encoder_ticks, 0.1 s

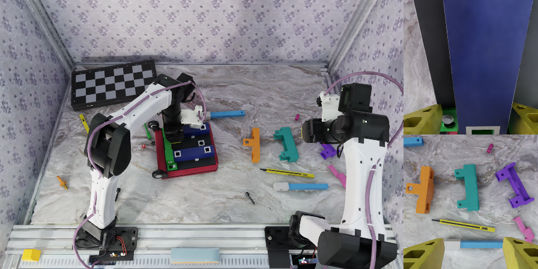R joints -11 65 78 -76 -6 -11, 242 -335 257, 47 1 -88, 2 -100 0, 49. L joints -33 120 105 -75 -1 49, 344 95 94, 0 3 -100, -99 -17 -1, 51. Camera -170 -2 953, 50 0 -86, 0 -100 0
1918,2787,2940,1185,1978,1918,49,1672,3417,3239,1200,2037,2603,51

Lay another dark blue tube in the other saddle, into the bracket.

1918,2787,2941,1185,1978,1918,50,1659,3417,3253,1198,2056,2601,52
